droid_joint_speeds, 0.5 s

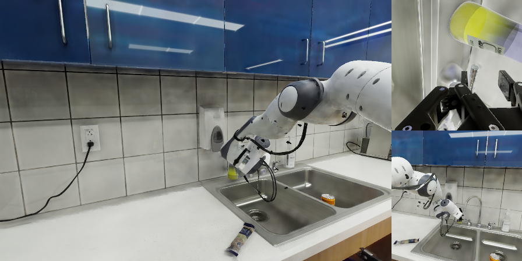R joints -12 65 11 -77 45 203 24, 840 -196 91, 76 -28 -59, 64 14 76, 42. Camera -45 467 450, 92 -38 -13, -39 -92 -3

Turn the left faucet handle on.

[0.08, 0.24, -0.12, 0.38, 0.04, -0.13, 0.05, 0.54]
